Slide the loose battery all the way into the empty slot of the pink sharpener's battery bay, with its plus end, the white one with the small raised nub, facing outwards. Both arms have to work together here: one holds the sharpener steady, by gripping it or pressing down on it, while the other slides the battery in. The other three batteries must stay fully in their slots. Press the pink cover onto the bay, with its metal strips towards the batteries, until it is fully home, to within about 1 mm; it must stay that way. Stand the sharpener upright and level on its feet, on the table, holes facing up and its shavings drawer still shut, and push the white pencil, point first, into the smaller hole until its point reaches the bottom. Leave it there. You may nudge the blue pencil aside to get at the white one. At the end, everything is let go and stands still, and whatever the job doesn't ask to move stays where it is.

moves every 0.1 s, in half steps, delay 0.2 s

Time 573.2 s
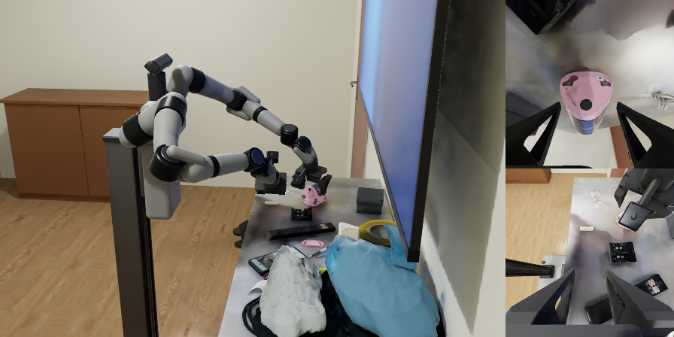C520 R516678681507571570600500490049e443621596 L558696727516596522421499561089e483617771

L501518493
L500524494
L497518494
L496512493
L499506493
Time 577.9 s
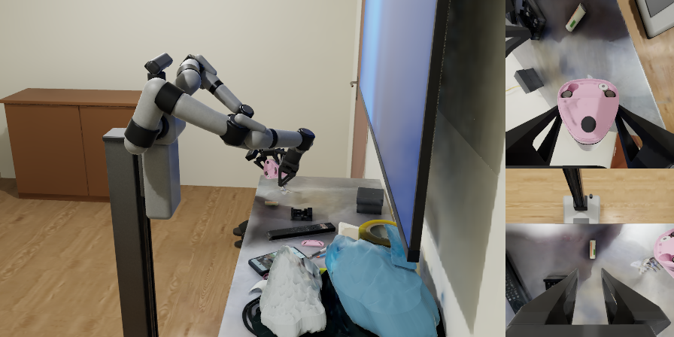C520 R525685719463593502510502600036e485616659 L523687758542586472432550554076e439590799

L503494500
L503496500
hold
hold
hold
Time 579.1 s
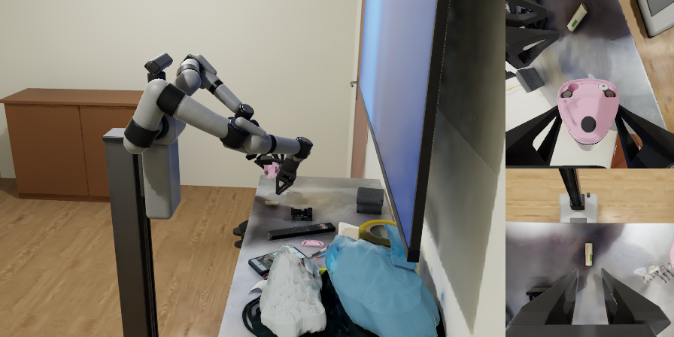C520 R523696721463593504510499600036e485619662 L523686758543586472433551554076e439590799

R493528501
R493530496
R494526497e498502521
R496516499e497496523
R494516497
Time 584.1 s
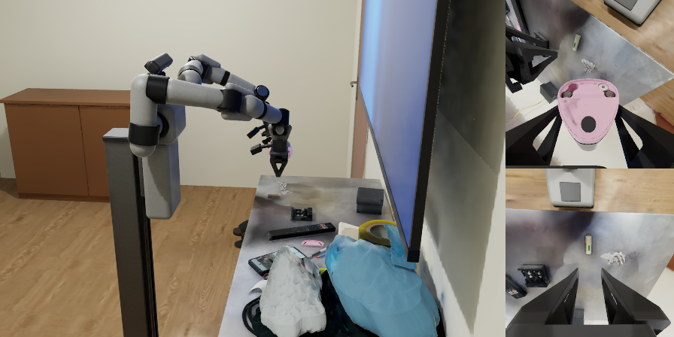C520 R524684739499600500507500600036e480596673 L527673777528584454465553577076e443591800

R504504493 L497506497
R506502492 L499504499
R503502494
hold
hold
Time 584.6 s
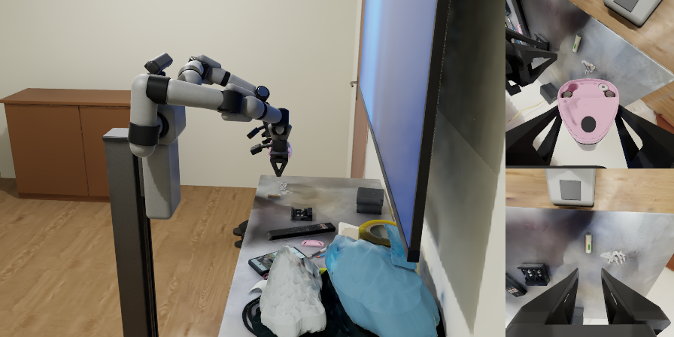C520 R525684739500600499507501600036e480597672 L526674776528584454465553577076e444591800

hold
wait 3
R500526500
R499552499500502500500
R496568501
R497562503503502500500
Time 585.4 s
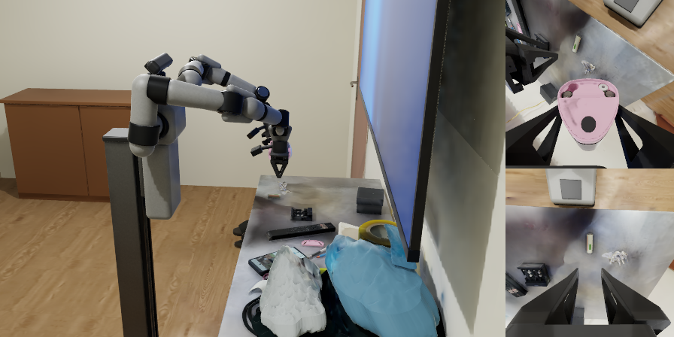C520 R525687739500600499507501600036e481599672 L526674776527584454465554577076e444592800

R499550504
R499536504e504530499
R500530503e504528499
R499526504
R500524500
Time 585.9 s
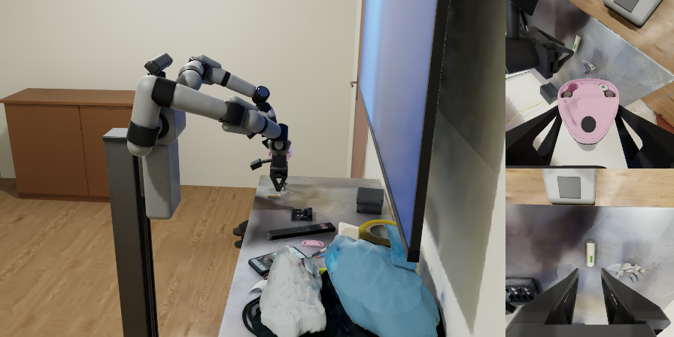C520 R525699739500600499508501600036e482607673 L526674776528584454465554577076e444592800

R500518503
R500512503
R500512503
R501514501
R499518501
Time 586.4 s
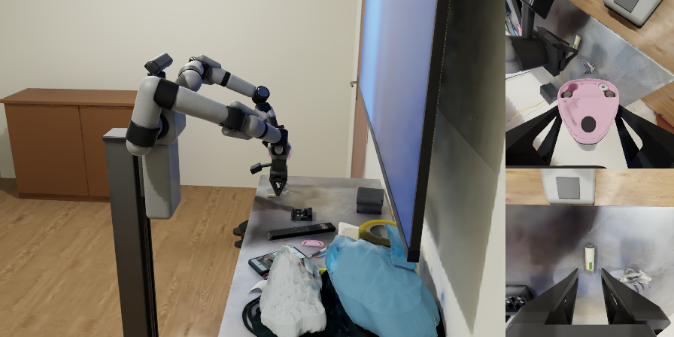C520 R525703739500600499509501600036e482610674 L526674776527584454465554577076e444592800

R500516503
R499510504
R500504503
hold
hold
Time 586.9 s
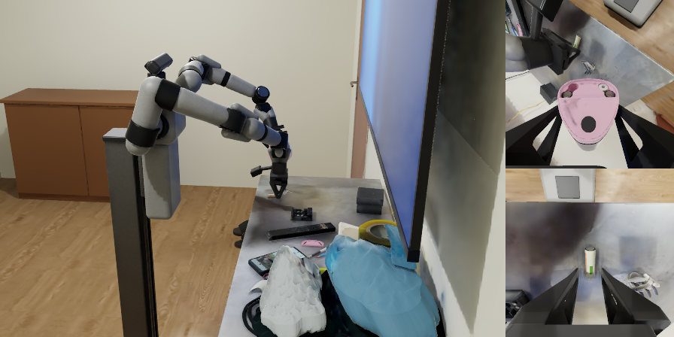C520 R525706738500600499509501600036e482612674 L526674776527584454465554577076e444592800

R500506503
R500510503
R499508501
R499504501
hold
hold
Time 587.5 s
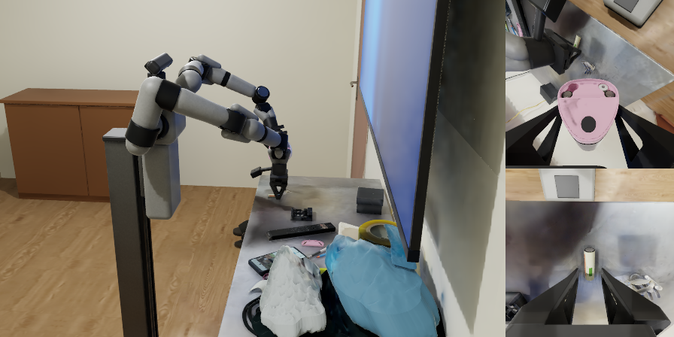C520 R525707739500600500509500600036e482613675 L526674776527584454465554577076e444592800

R499502501501500501464
R499502501500500500464
R499500501500500500479
R499500501500500500489
R499500499500500500489
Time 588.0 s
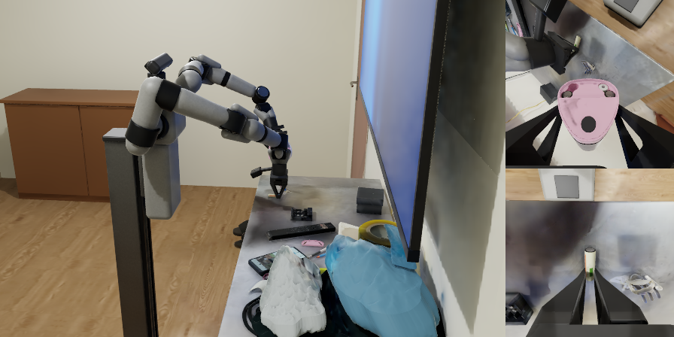C520 R525707739500600500509500600013e482612674 L526674776527584454465554577076e444592800

R500500500500500500489
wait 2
R497470500501502501490
R497440500503504503490
R489436500510520513490
R482448498518538524490
R473472493521544530490
R475484491521544530490e506516429
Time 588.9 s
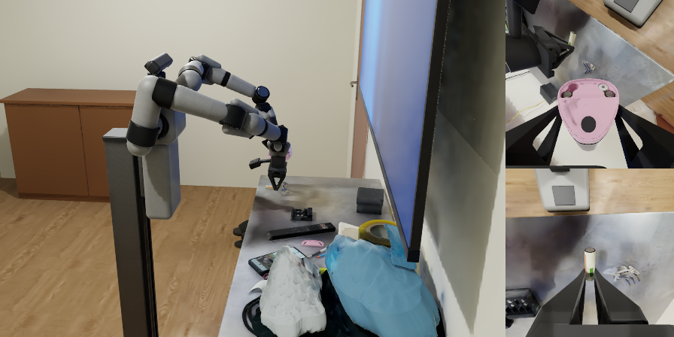C520 R522699740493600506517495598013e482608670 L526674776527584454465554577076e444592800

R473486498521542530490e503524432
R467488504522542534490
R470488504521542536490
R479482510520544534490
R482482513518542536490
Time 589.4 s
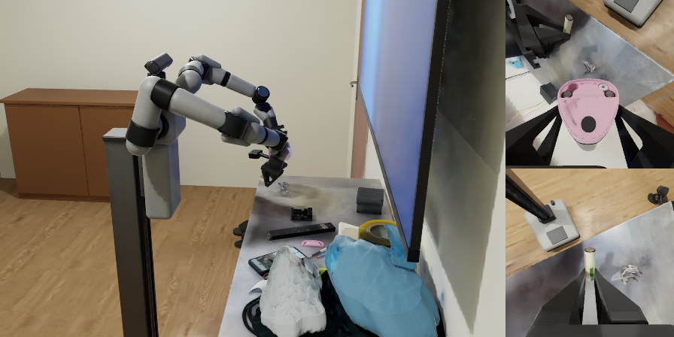C520 R513695740473592530554489583013e483611655 L526674776527584454465554577076e444592800

R481482515517540537490
R484480515515540538490
R486478517515540541490e493540467
R489478517514538543490e493544473
R487482515511536545490
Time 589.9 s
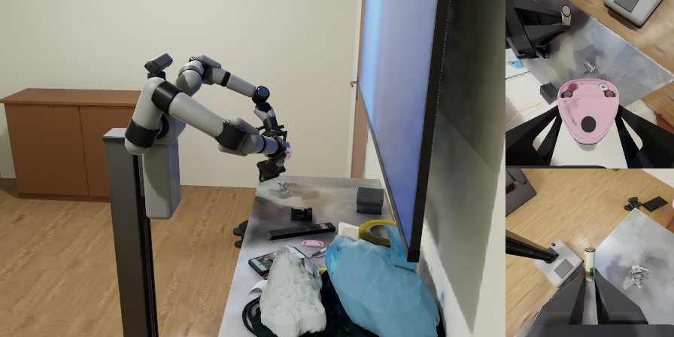C520 R508691744461575554582502557013e482617647 L526674776527584454465554577076e444592800

R486480514509534547490
R487474515511532545490
R487476515509530547490
R487478513509528550490
R487478513508526551490
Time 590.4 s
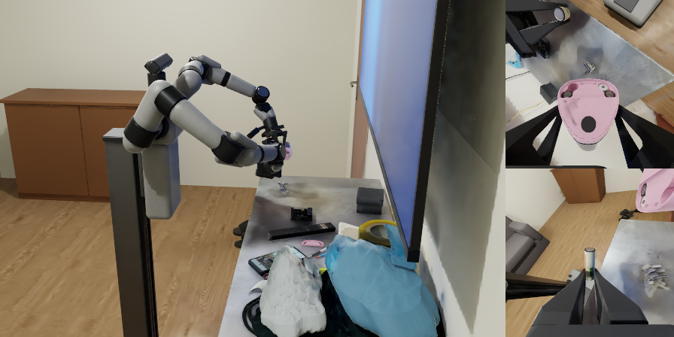C520 R504686748455553572589533532013e481626642 L526674776527584454465554577076e444592800

R487476513508524551490e486550491
R489474514509520552490e486552497
R489476517511518554490
R493476521509516555490
R501472524509514555490
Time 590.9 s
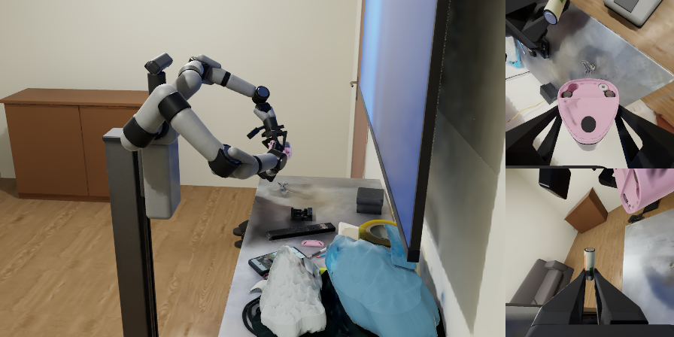C520 R500680751453526584570569518013e478636641 L526674776527584454465554577076e444592800

R501468530512512555490
R504468533514510554490
R507468535515508555490
R511466537515506555490e491542548
R522474534514504543490e498528555
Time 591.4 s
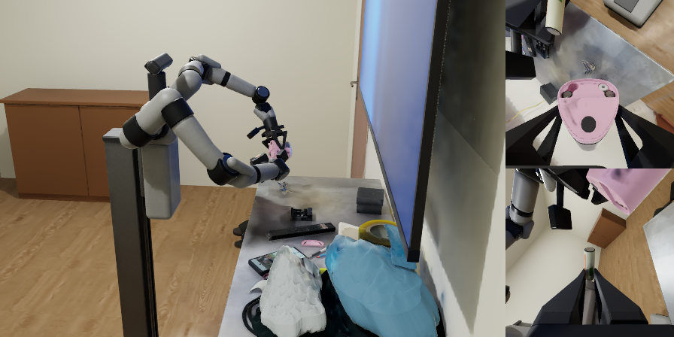C520 R499674757456496590531593519013e477644647 L526674776527584454465554577076e444592800

R534484531511504531490
R538488522507502516490
R534486517506502506490
R518490507
R510488502
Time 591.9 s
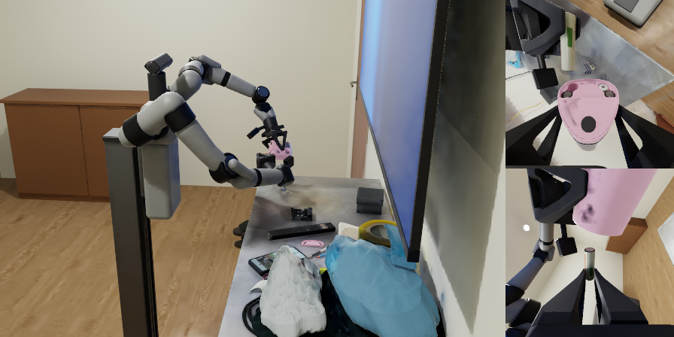C520 R505672764463479590504597525013e477647659 L526674776527584454465554577076e444592800

R506492500
R507492499
R506492497
R506492497
R504494499
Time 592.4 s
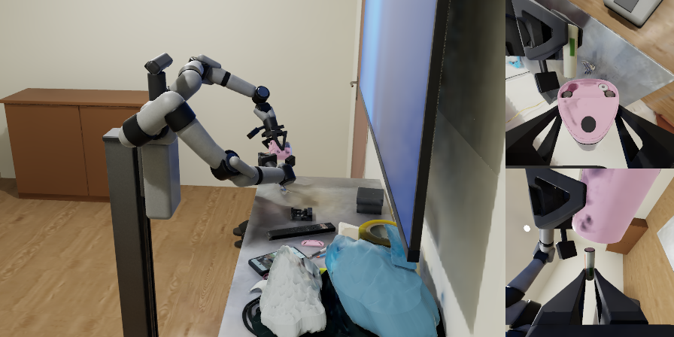C520 R506671765463478590504597525013e478646661 L526674776527584454465554577076e444592800

R504496499
hold
hold
hold
hold
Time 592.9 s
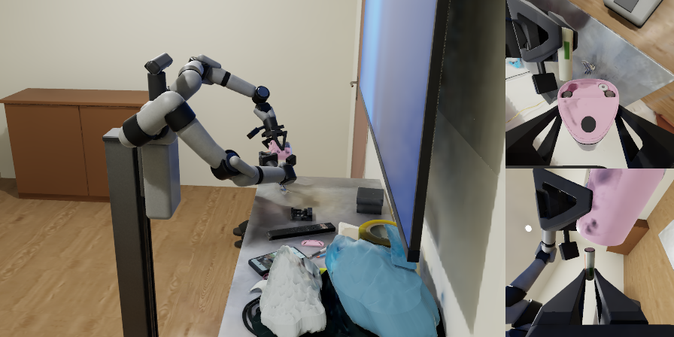C520 R507670765463477590504596526013e478645661 L526674776527584454465554577076e444592800

R504504501
R508508503
R508508503
R507500504
R508498506
R504498504
hold
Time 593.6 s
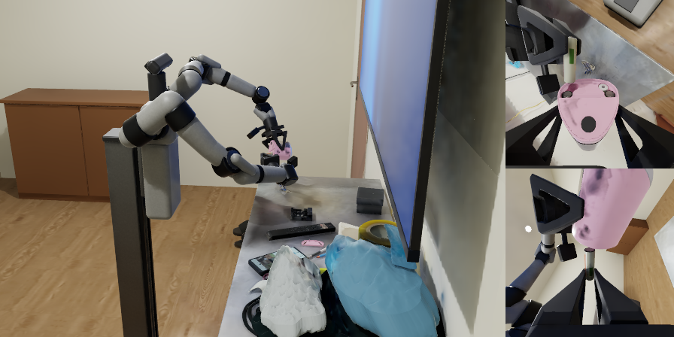C520 R509672765463477590504596526013e479644664 L526674776527584454465554577076e444592800

hold
hold
R503502503
R507502504499498499490
R508498506
R508494506
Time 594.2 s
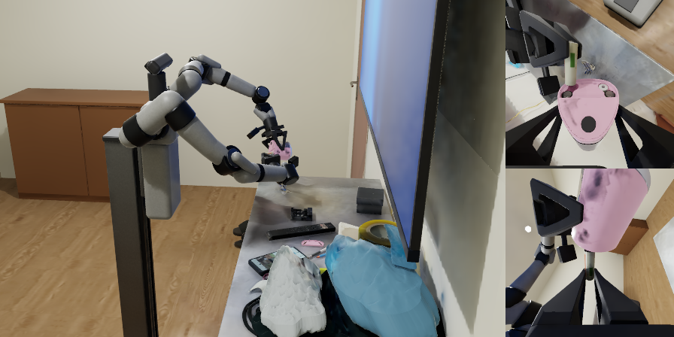C520 R510672766463478590504597526013e480643665 L526674776527584454465554577076e444592800

R508496506
R510500504
R507500504
R507498504
R504500501
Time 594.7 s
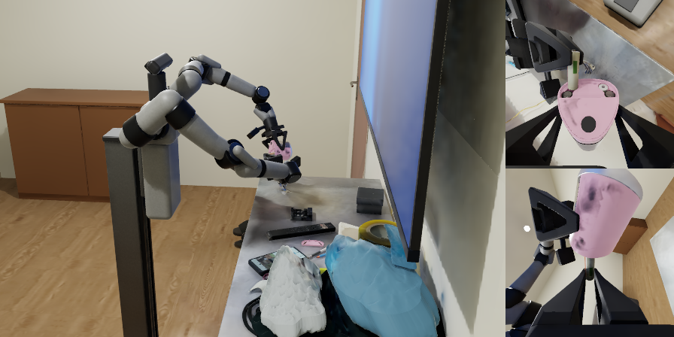C520 R512673766462478590504597525013e481639670 L526674776528584454465554577076e444592800

R501502501
R501504501
R503506500
R503504500
R503502500
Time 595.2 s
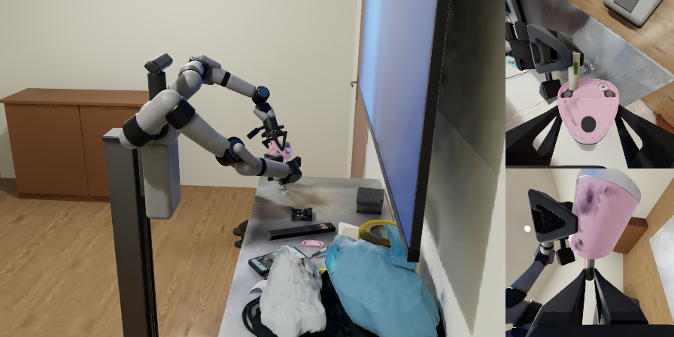C520 R512673767462478590504597525013e481638672 L526674777527584454465554577076e444592800

R504502501
hold
R503502500
hold
hold
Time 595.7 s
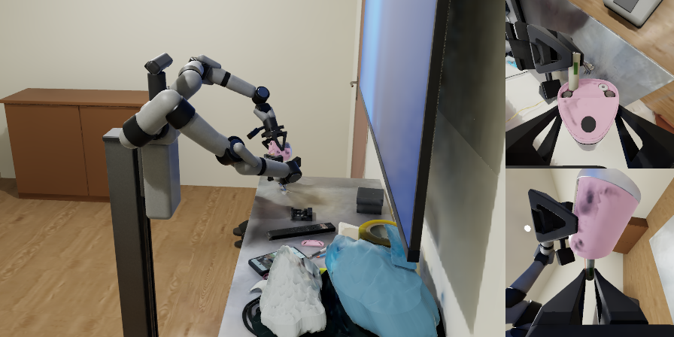C520 R512674767462478590504597526013e481637673 L526674777527584454464553577076e444592800

R503504497
R503504497
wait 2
R501494501497502514490
R501490501491506528490
R503486503488508534490
R504490501488506531490 L496502499
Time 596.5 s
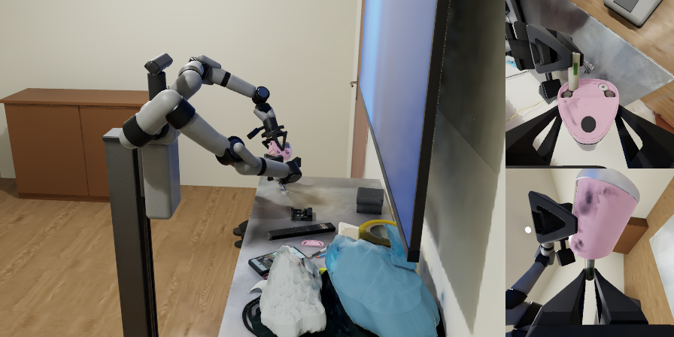C520 R512673767464478591499597524013e481637673 L526674777528584454464553577076e444592800

R507492501491504525490
R507488504496502521490
R503492506496500513490
R503494506
R507494507
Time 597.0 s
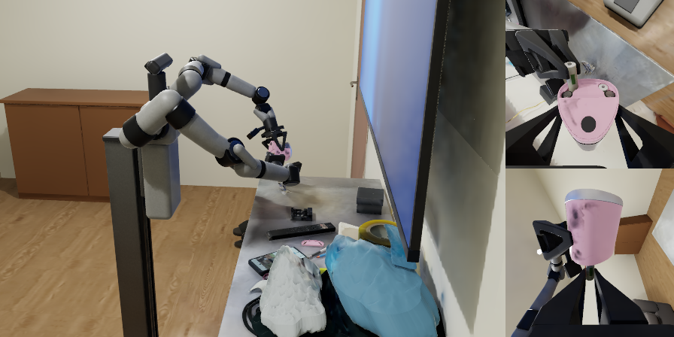C520 R515671768474478594479596517013e481638672 L526675776527584453465554577076e444592800

R507494507
R499490507506498503490 L501500504
R494494506504498504490
R496492504
R496492504
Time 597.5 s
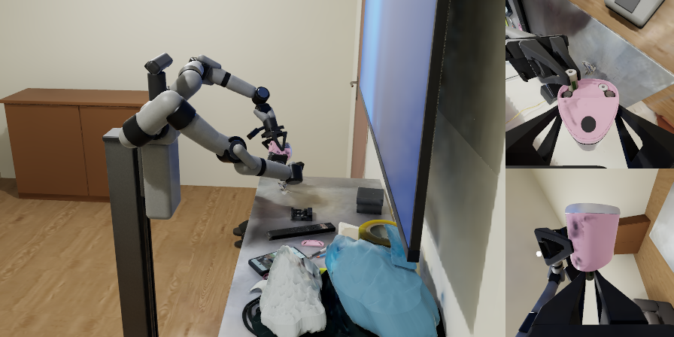C520 R517671768474479594478596515013e482637675 L526674776527584453465554576076e444592800

R496492504
R496492504
R496492504
R499492504
R497496503
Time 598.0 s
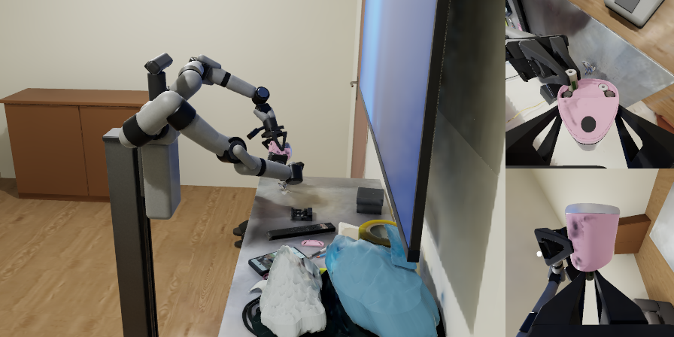C520 R517671768474479594478596515013e482637675 L526674776527584453465554576076e444592800

R499494504
hold
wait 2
R499498501501500499523
R499498501501500499523
R501500499500500500518
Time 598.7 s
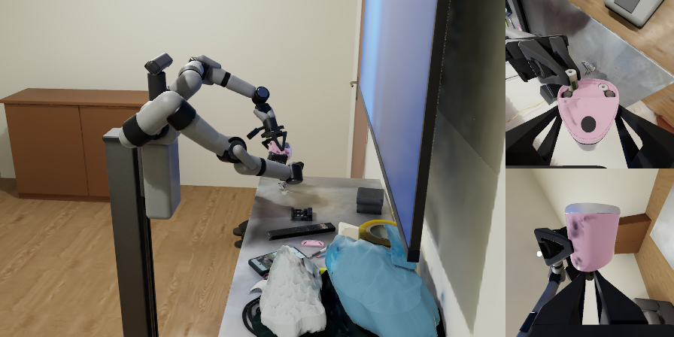C520 R516671768474479594478596515014e482637675 L526674776527584453465554576076e444592800

R503506497
R500506497
R500504497
R500504497
R487500493
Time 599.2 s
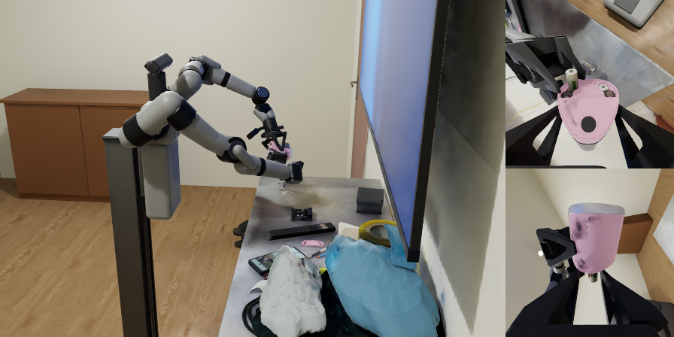C520 R516671769474478594478596516033e482638675 L526675776527584453465554576076e444592800

R473496490
R469502480
R475504471
R487510479
R500510489
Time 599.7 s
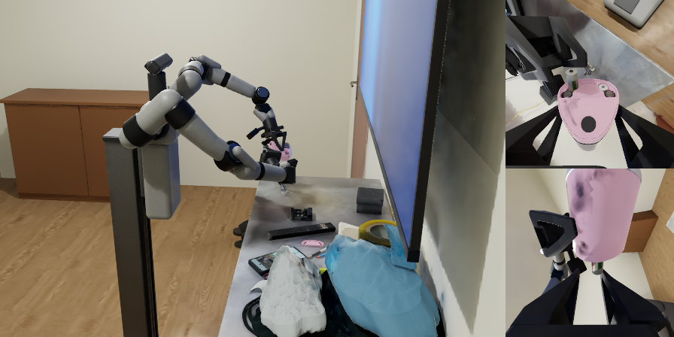C520 R509668768473476593477596518033e480640667 L526675776527584453465554576076e444592800

R504506499
R504504499
R503504500
R503504500
hold
R504502501494520503467
R506502503490538507467
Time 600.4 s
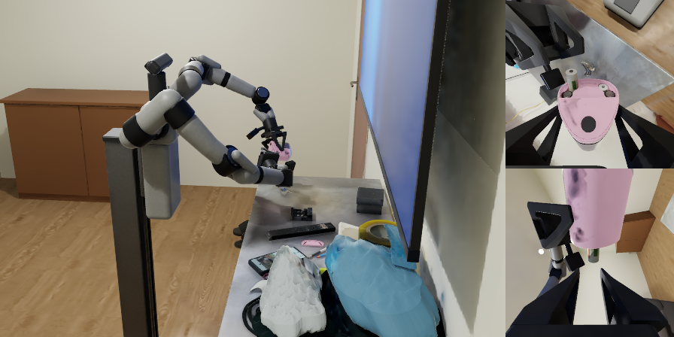C520 R508669766474477594477596517033e479643660 L526675776527584453465554576076e444592800

R499504493491542511481
R506516489487544510500e440574427
R503516489489544511500e428588447
R499510496493546513500
R494512497490544510500
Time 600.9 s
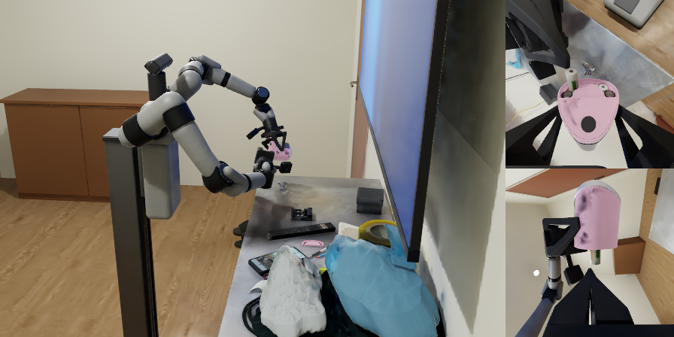C520 R511668767507486599479596516000e471652646 L526675776527584453465554576076e444592800

R494508497490542507500e433566504
R499504499490542507500e431568521
R499506501493544513500
R504502507497524506500
R513492513503506500500
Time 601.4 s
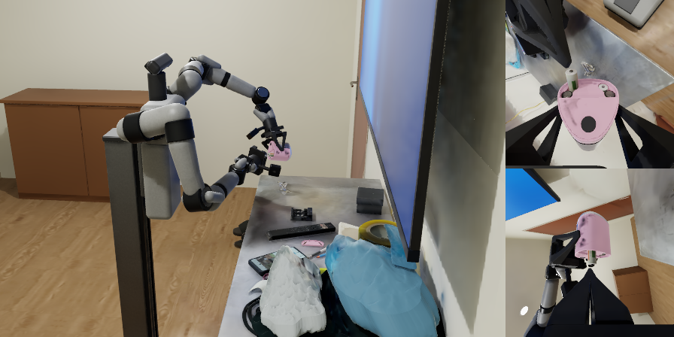C520 R513671766547497588478596515000e457667644 L526675776527584453465554576076e444592800

R525496509
R527502507
R525498509
R525498509
R521496507e500504517
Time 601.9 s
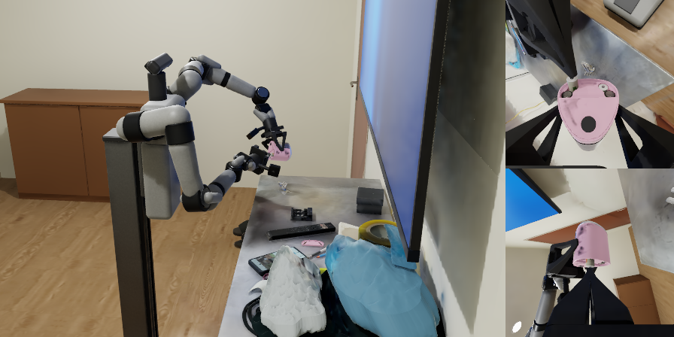C520 R516671768553499585477596515000e455669649 L526675776527584453464554576076e444592800

R514496506e496508513
R504496504
hold
hold
hold
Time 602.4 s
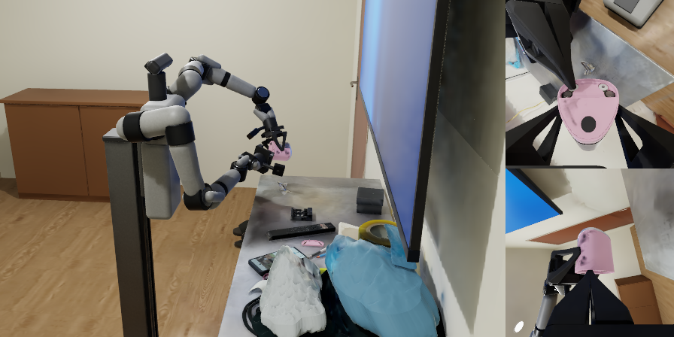C520 R520671770553498585478596517000e456670651 L526675776527584454465554577076e444592800

R472496488500500497540
R445488478499500496540
R448478456492506477540 L497504491501504499490
R474476436485510456528 L496506484504510499490
R498474426482512448514 L495508472507518496490
R508468431483512446506 L496508465509522494490
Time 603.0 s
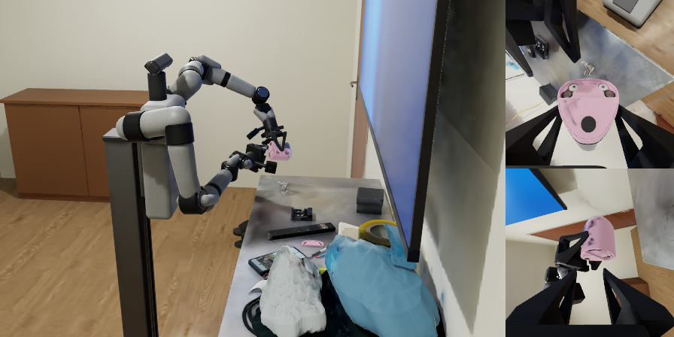C520 R512667764555495584489598513047e453670645 L526675776527585454466553578076e444592800

R508464436485512445500 L498506458507524493490
R506464438485512445500 L500504460507522493490
R505466439483510446500 L502504462509522492490
R503468441482506445500 L505502462510522493490
R503470443484504443500 L503502460510522493490
